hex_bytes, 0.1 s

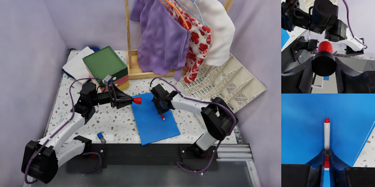R 119 940 401, -15 94 32, 90 0 43, 8. L -52 714 367, 95 13 30, 12 -99 6, 38. Camera 968, 0 87 49, 100 0 0

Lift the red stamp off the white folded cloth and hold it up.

800800800800800800FFF7EE7FF80E7DE7ED7F5FFF
